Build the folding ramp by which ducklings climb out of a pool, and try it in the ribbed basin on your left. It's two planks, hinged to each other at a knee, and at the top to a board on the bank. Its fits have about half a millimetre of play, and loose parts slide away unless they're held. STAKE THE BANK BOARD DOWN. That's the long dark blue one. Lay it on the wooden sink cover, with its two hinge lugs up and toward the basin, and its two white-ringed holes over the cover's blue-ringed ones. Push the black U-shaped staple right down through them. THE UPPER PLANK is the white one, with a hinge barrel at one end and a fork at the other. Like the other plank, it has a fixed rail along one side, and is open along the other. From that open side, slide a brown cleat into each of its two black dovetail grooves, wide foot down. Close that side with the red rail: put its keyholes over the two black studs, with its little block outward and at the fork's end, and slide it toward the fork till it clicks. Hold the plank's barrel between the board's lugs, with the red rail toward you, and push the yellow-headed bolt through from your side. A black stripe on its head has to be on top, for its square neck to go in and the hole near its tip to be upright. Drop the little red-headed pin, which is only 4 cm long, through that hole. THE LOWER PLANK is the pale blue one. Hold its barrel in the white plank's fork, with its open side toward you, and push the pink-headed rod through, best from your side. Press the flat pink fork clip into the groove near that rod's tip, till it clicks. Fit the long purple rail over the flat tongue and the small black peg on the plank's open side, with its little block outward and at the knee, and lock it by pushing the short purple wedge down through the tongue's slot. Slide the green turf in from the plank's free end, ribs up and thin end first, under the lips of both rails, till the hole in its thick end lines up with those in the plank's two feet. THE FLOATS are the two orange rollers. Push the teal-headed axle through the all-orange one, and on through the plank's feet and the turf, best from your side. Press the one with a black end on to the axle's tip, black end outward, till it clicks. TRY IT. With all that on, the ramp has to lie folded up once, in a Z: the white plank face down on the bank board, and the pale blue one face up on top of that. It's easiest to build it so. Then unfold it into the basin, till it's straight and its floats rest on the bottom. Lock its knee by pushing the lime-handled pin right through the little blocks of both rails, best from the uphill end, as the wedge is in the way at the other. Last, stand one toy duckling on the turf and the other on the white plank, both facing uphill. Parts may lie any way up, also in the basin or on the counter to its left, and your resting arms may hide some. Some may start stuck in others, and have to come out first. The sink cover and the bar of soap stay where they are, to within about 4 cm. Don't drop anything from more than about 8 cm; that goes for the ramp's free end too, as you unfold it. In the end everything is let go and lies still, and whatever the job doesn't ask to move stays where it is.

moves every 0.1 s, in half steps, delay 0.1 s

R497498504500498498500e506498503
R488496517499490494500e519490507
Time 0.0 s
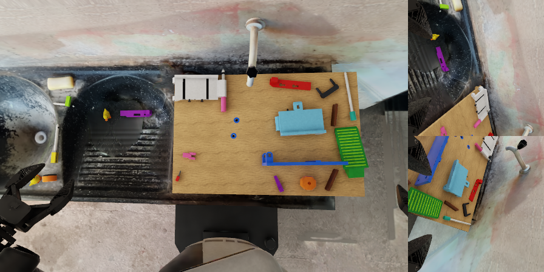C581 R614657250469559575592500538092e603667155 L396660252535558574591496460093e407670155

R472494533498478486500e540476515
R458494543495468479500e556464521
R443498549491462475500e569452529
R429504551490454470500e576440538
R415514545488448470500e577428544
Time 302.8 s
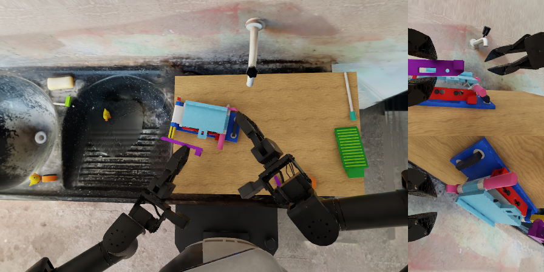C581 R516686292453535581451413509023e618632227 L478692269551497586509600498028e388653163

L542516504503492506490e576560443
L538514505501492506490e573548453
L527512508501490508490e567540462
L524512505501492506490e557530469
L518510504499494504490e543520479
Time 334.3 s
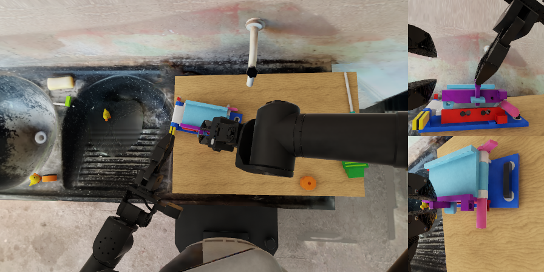C581 R486689279452586516479506402013e583584250 L465681277544499590500600501036e397655146

R500506500
R500506500
R500504500
hold
R500504502
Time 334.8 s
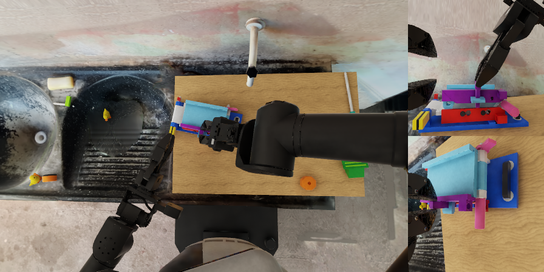C581 R486690279452586516479506402013e583585250 L465681277544499590500600501036e397655146

R500504502
R502506500
R500506500
R500506500
hold
R502504502
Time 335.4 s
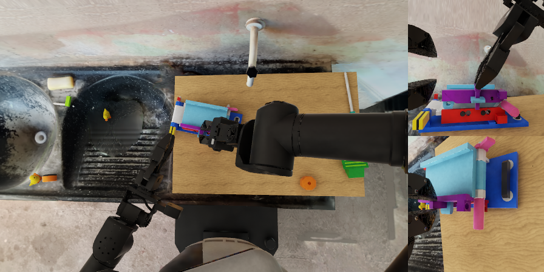C581 R486691279452586516479506402013e583586250 L465681277544499590500600501036e397655146

R502506502
R500500500
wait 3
R500500500500500500514
R500500500500500500509
R500500500500500500507
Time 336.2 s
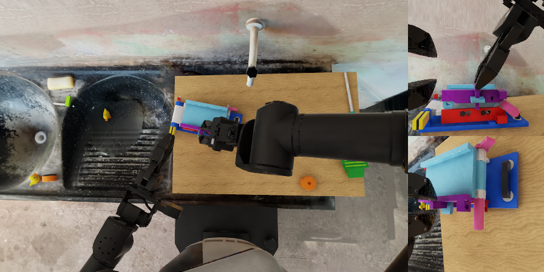C581 R486691279452586516479506402017e583586250 L465681277544499590500600501036e397655146

hold
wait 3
R500476500
R500450500
R502424502502500500540
R506412501502500500540
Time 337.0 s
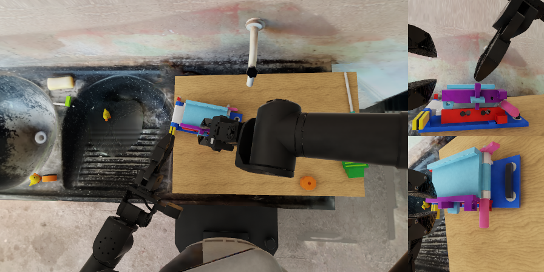C581 R486684279452586516479506402030e584581248 L465681277544499590500600501036e397655146

R519410494502498500540
R534412490502498500540
R523448495500500500530
R506480501502500500519
R502500498500500500507
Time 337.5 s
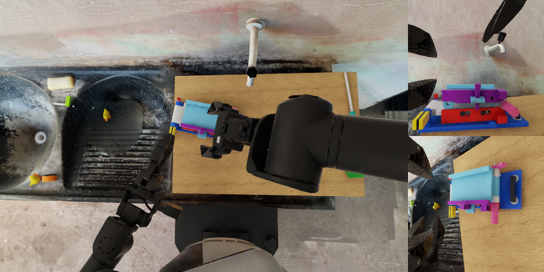C581 R490668278452586516479506402086e589573241 L465681277544499590500600501036e397655146

R504500499
hold
hold
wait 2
R512510502496502497500e498500502
R541538511487510490500e495506505
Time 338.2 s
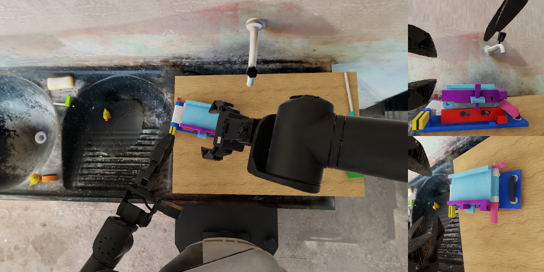C581 R491669277452586515479505402090e589573242 L465681277544499590500600501036e397655146

R584574523476522481500e492514513
R626606525465532473500e489522519
R665624518456540468500e487528521
R697626504452548463500e487532522
R719616489451554459500e487536522
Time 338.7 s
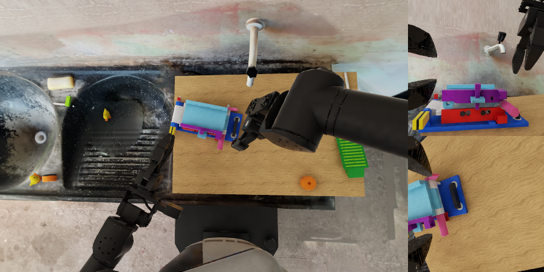C581 R526694281476597495450484415090e587578245 L465681277544499590500600501036e397655146

R729596474451558459500e487540524
R728568466455562460500e489540521
R721540461461562461500e489538519
R699514462471558462500e490534517
R674496466478552465500e492530513
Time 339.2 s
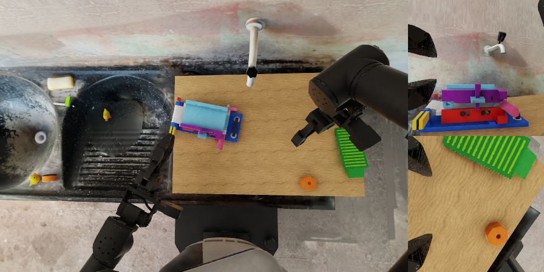C581 R576708272497594465412481457090e585586250 L465681277544499590500600501036e397655146

R644482477484546470500e492528511
R613476485489538474500e493526509
R578480492494526481500e495518507
R545488496497516490500e497510504
R518496498499506496500e498504502
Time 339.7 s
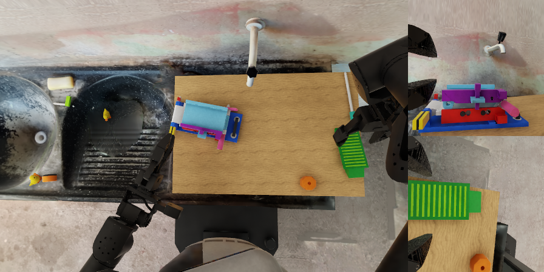C581 R606703267502589455400498492090e583592252 L465681277544499590500600501036e397655146

R504500501
hold
hold
hold
R501510494
R500520486
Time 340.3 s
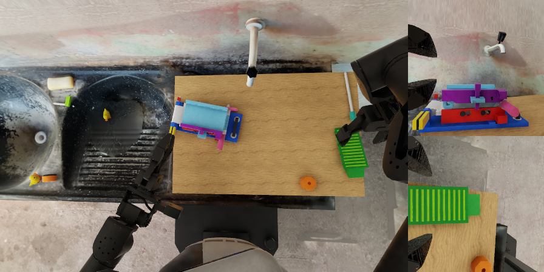C581 R607703267503589454400499492090e583593252 L465681277544499590500600501036e397655146

R500526482
R502524484
R502524486502500500500
R500526484
R499516490
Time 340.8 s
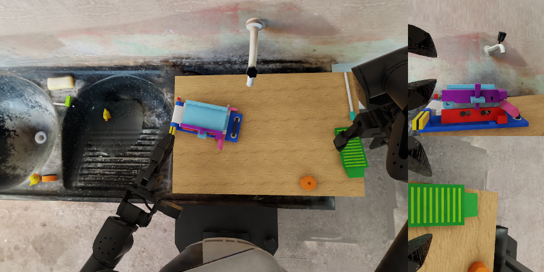C581 R607709263503589455400500492090e585593252 L465681277544499590500600501036e397655146

R501514494
R501518494e517508496
R501514494e517508496
R494506497
R498502502500500500460
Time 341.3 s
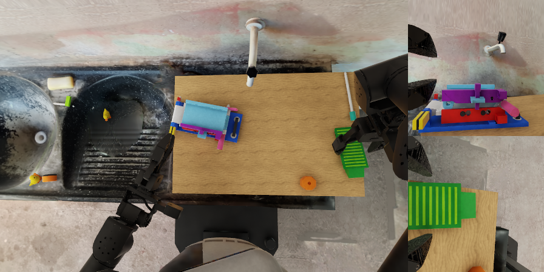C581 R607712261503589455400500492090e587594251 L465681277544499590500600501036e397655146

R500500500500502500460
R498500500500500500460
R498502500500500500460
R500500502500500500460
R500500502500500500460
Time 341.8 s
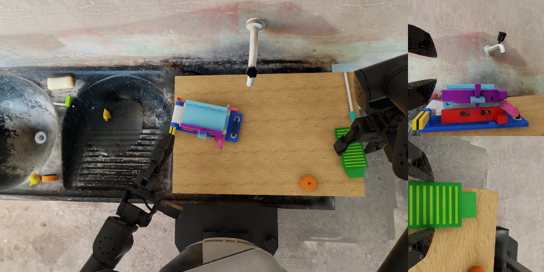C581 R607712261503589455400500492074e587594251 L465681277544499590500600501036e397655146

R500490500
R500478500
R500456502
R500440502
R502432502
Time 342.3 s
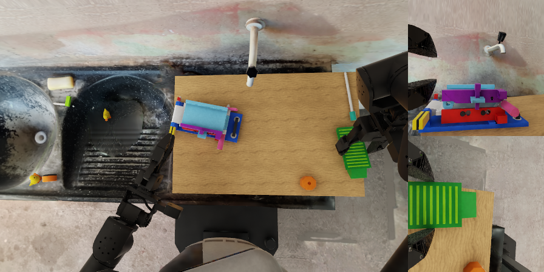C581 R607706261503589454400500492075e587591250 L465681277544499590500600501036e397655146

R502430502
R500458502
R500486502
hold
hold
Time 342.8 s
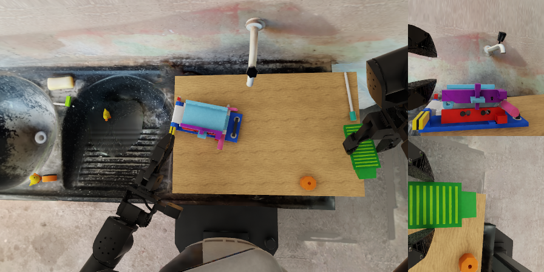C581 R607696261503589455400500492075e587583248 L465681277544499590500600501036e397655146

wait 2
L498500502498500500500e496496503
L489502507496500499500e489494509
L478502515494498499500e482490514
L469504522492498499500e475484519
L460504527490496499500e468480526
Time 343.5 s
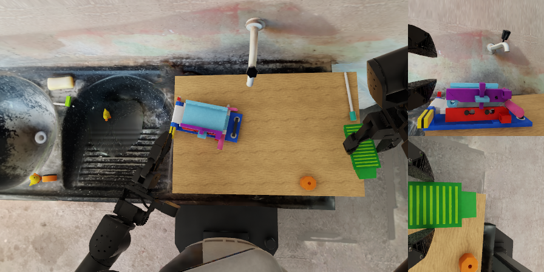C581 R607696261503589455400500492075e588583247 L462682279543503590501600497036e394653149

L453504534488496500500e461474533
L453504538484496500500e457468539
L450500542482494500500e456464545
L454498544482496500500e455458551
L460496545480498499500e456454557
